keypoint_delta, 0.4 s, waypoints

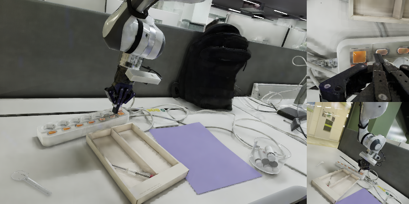R -88 316 656, -15 98 -10, -72 -18 -67, 0. Camera 382, 6 37 93, 98 -17 0

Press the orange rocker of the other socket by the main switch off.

R500512498502499493508501499
